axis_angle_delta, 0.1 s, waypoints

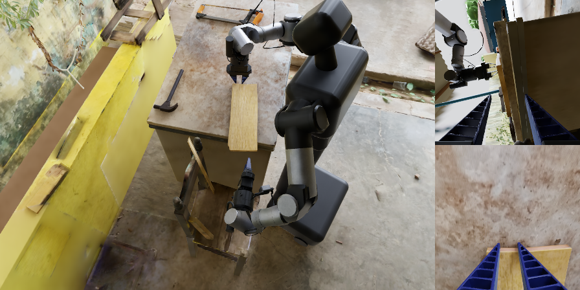R 404 -79 16, 5 -8 -100, -86 -50 0, 29. L 129 288 1, 37 -92 -13, 8 17 -98, 54. Camera -109 811 1204, 29 -38 -88, -83 -56 -4

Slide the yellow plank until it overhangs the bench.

right position: -0.3 0.5 0.0; rotation: -0.01 0.36 0.93 0.3; gripper: 2.8
left position: 0.1 -0.3 0.2; rotation: -0.74 0.25 0.62 3.9; gripper: 5.5
